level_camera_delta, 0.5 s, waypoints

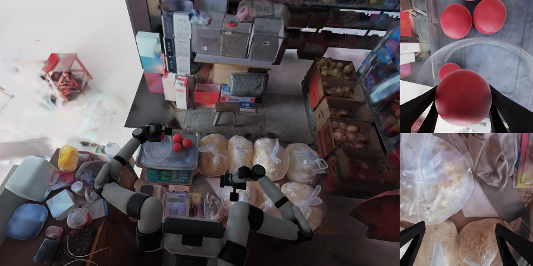R 198 1134 406, -4 100 1, -99 -4 9, 89. L -219 1087 697, 23 94 26, -5 28 -96, 56. Camera 1318, 2 83 55, 100 -2 0

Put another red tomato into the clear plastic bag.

L519571520501500500498
